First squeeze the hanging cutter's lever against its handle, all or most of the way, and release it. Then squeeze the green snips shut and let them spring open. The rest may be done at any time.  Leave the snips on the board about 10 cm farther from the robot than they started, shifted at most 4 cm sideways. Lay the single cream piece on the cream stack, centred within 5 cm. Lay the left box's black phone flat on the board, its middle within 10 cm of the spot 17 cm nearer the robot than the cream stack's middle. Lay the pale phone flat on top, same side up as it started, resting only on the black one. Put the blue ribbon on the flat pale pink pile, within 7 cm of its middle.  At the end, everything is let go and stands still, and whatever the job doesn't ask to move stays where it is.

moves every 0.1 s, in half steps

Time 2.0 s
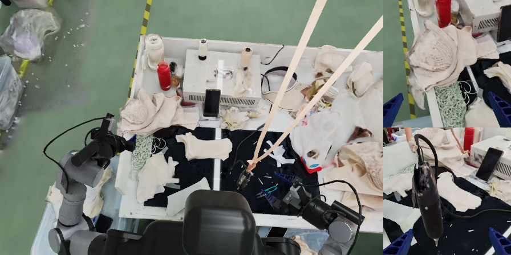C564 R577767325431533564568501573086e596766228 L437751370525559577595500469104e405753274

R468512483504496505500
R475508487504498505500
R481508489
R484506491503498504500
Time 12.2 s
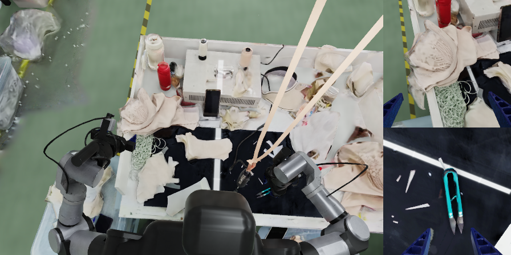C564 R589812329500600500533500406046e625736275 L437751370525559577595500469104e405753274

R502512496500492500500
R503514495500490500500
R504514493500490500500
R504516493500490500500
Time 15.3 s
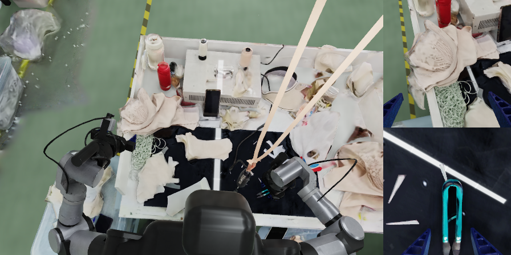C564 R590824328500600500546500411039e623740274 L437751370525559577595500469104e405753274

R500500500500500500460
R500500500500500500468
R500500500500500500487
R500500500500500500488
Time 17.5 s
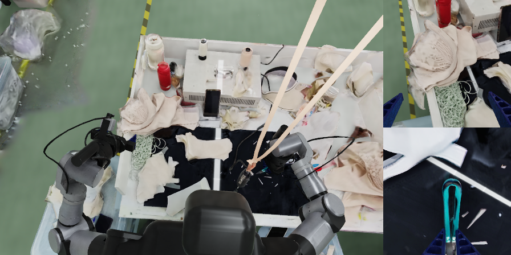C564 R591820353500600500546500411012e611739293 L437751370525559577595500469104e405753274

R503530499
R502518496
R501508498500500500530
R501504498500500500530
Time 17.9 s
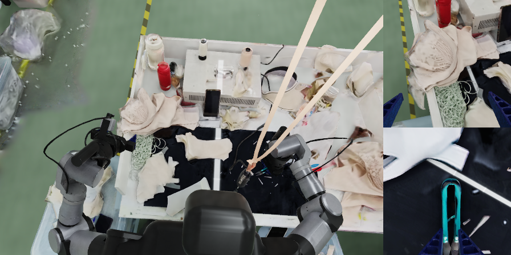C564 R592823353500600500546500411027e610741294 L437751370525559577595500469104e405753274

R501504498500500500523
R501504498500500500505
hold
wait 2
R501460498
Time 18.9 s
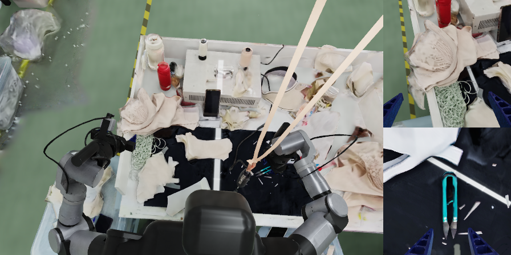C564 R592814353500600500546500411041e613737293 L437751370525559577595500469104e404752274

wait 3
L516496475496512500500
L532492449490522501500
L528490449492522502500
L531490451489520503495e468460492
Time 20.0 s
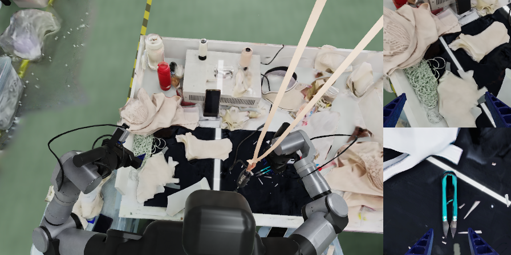C564 R592813352500600500546500411041e613737293 L453749351540572556583496445094e397740276

L555506457484520512495e472426521
L556516464484516512491
L561524472484514512492
L564530471485516515495
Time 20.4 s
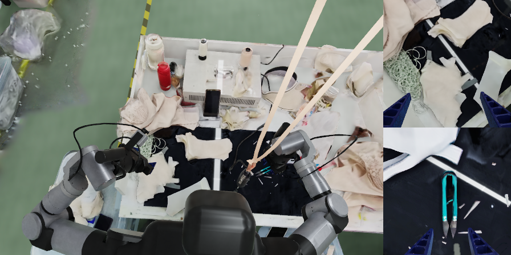C564 R592813352500600500546500411041e613737293 L464753344539581543577496437085e394728283

L540518481491510509500e499454531
L537526486492510510492e504462530
L546540486490510510492
L557546483487512511495
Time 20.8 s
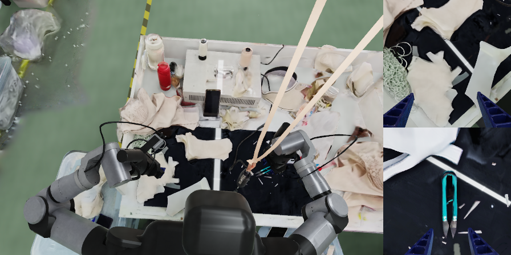C564 R592813352500600500546500411041e613737293 L474759340536587534573497431077e397722292

L538530489491508509500
L533532493493508508493
L538546493492510510493e531504540
L545558488490514510500e538506543
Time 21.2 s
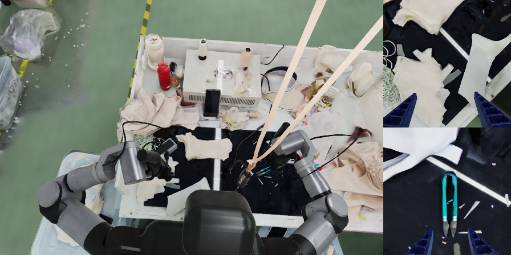C564 R592813352500600500546500411041e613737293 L482768338532591526568497427070e404724301

L530538496493508508500
L526542494493508508493
L530554496493510508493
L535564490490512510500
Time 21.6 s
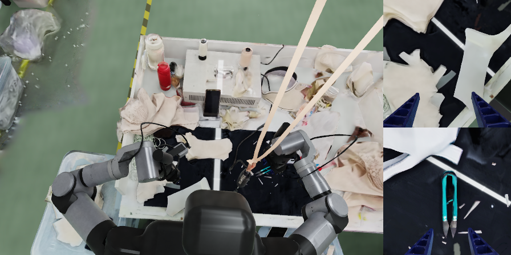C564 R592813352500600500546500411041e613737293 L488778337529594520563497422064e411728307

L521542495492508507500e523502520
L519544494493510508492e523498520
L521558495493512512492
L527568488491514513500
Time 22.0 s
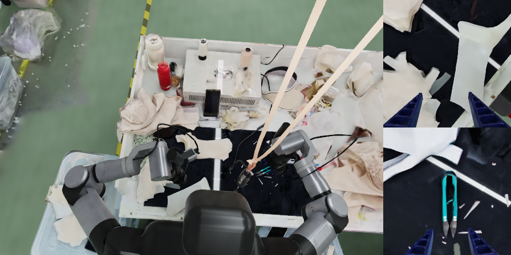C564 R592813352500600500546500411041e613737293 L493789336524596512556497417057e418731312

L515544494492508510500
L514546492492508514492
L516558491492512519492e552506526
L519562485492512519500e554502527
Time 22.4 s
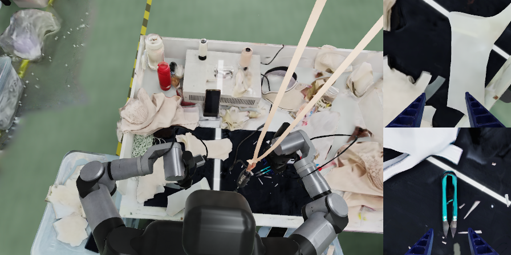C564 R592813352500600500546500411041e613737293 L497799334514599505550497413049e427734316

L509536496496506511500
L506530497497506510500
L504532497497506510500
L504532493497506510500
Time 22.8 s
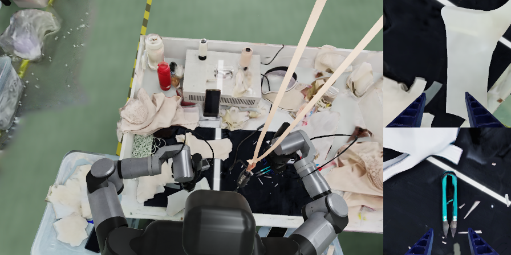C564 R592813352500600500546500411041e613737293 L499806332507600502546499411049e433735318

L502526496498504508500e521492512
L502522496499502506500e517488511
L500516500499502506500
L503514499
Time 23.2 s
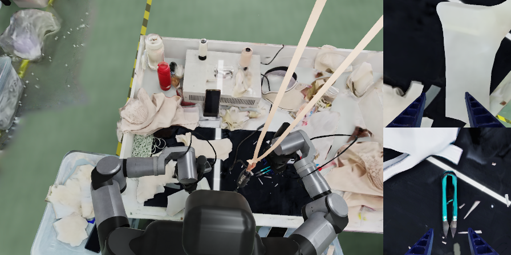C564 R592813352500600500546500411041e613737293 L499810332503600501544499410049e437735320

L503512499498502504500
L501512498
L501510498500502504500
L500510500e511492506
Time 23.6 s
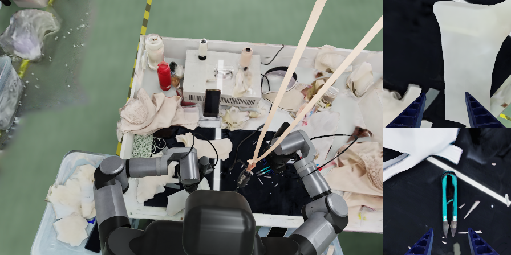C564 R592813352500600500546500411041e613737293 L500813331501600500543500410049e439735320

L500506500e506488506
L497502501
hold
hold
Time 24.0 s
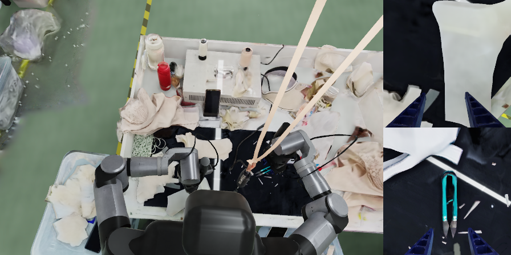C564 R592813352500600500546500411041e613737293 L500813331500600500543500410049e439734321

hold
L500506500
L500510500
L500512500
L501510498
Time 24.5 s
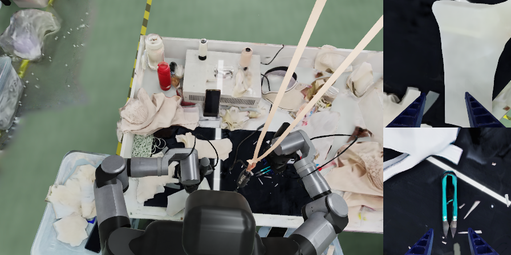C564 R592813352500600500546500411041e613737293 L500815331500600500543500410049e440735320

L501510498
L500512500
L500512500
L500510500
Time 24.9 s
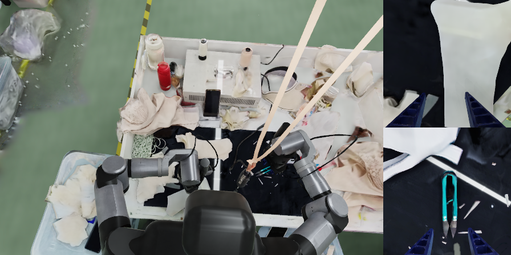C564 R592813352500600500546500411041e613737293 L500816331500600500543500410049e440735320

L501510498
L501512498
L501512498
L500510500
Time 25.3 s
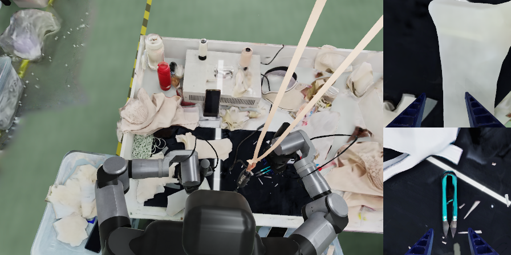C564 R592813352500600500546500411041e613737293 L500818331500600500543500410049e440736320

L500510500
L500512500
L501514498
L501510498
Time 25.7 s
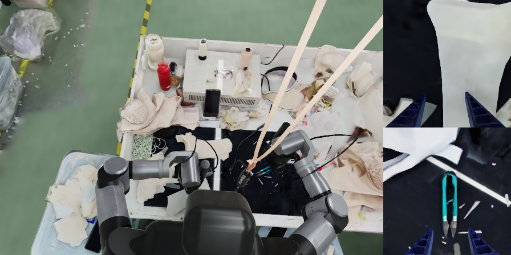C564 R592813352500600500546500411041e613737293 L500820331500600500543500410049e441737319

L498510499
L499512502
L500512500
L500508500
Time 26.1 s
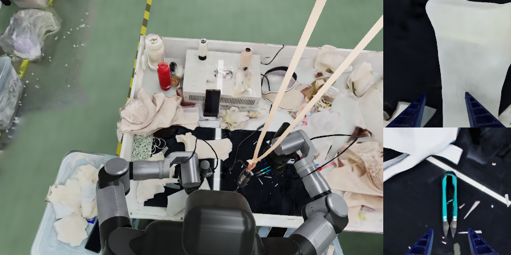C564 R592813352500600500546500411041e613737293 L500822331500600500543500410049e441738319

L500508500
L500510500
L500510500
L498510499
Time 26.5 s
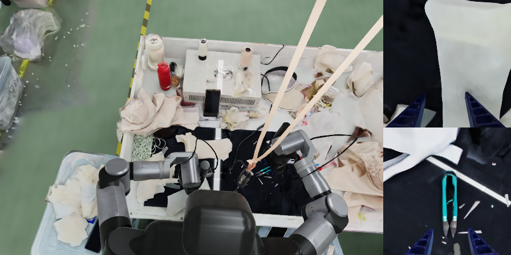C564 R592813352500600500546500411041e613737293 L500823331500600500543500410049e441739319

L500500500
hold
L500498500
L498498499
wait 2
L500498500500500500460
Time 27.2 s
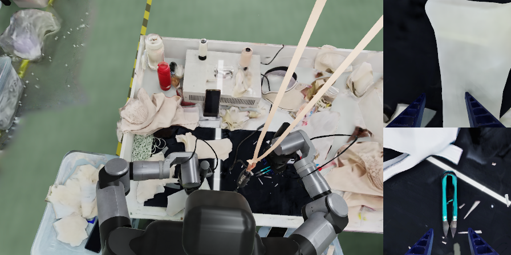C564 R592813352500600500546500411041e613737293 L500823331500600500543500410042e441739319

L500500500500500500460
L500500500500500500466
L500500500500500500485
L500500500500500500492
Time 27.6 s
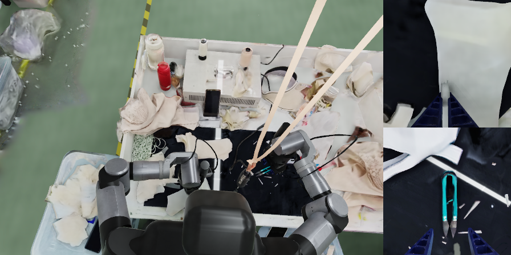C564 R592813352500600500546500411041e613737293 L500823331500600500543500410009e441738319

L500500500500500500493
L500500500500500500493
hold
L500504500
L500506500
L500506500
L500500500
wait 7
L516478520503502499493
L531454540
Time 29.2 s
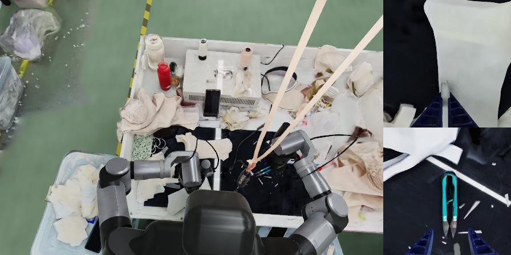C564 R592813352500600500546500411041e613737293 L502820333500600501542500409009e443737320

L542440553506504497493
L539444553506504497493
L534450555
L531454560505502498493
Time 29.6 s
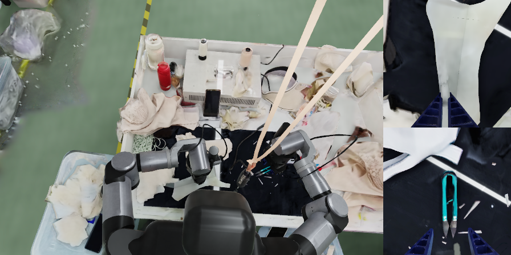C564 R592813352500600500546500411041e613737293 L509810344502600504540503408009e449732323

L525464566505502498493
L523472567504502497493
L512484545
L511488547504500497493
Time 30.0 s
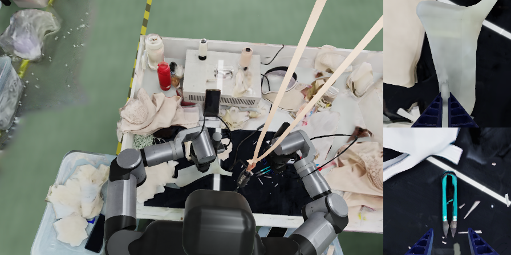C564 R592813352500600500546500411041e613737293 L513805355503600507538505408009e455728325

L512490561504504497493
L508490552
L506492551503500499493
L511492563504502497493
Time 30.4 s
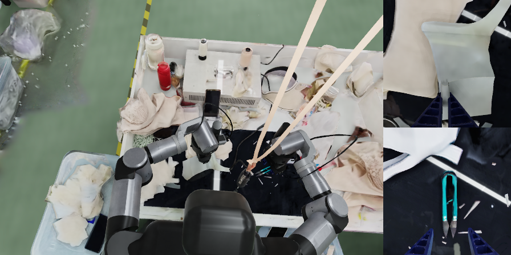C564 R592813352500600500546500411041e613737293 L515804366504599509535507407009e461726325

L508490552
L504498550505502498493
L506504560511508497493
L501510569515512497493
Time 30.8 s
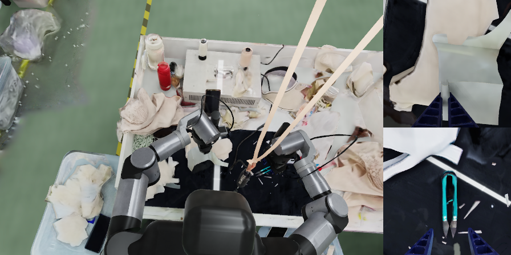C564 R592813352500600500546500411041e613737293 L516804378507599515531512406009e467725325

L496516562517514498493
L496512537513508498493
L495512527510508499493
L498512529511510497493
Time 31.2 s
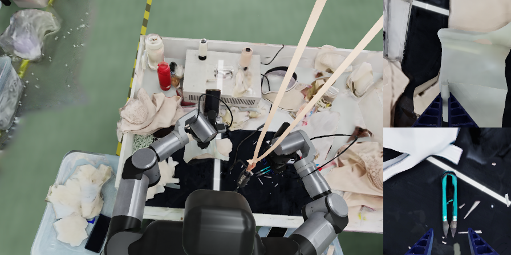C564 R592813352500600500546500411041e613737293 L516806386511597523524520405009e467726324

L497514526510508499493
L495512522507506499493
L497508514504504500493
L496510507
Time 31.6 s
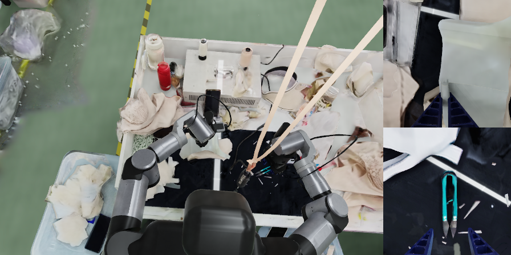C564 R592813352500600500546500411041e613737293 L516808390512595527520525405009e467727324

L501512503
L499512502
L498512504
L498512504502502501493
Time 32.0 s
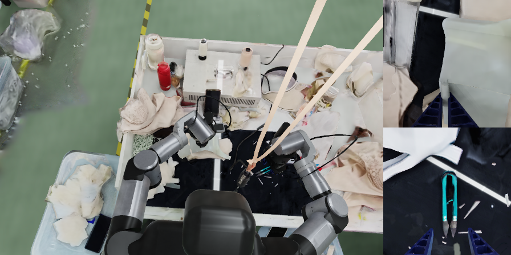C564 R592813352500600500546500411041e613737293 L516810391512595528520525405009e468728324

L499512502
L497510501
L499506502
L497502501
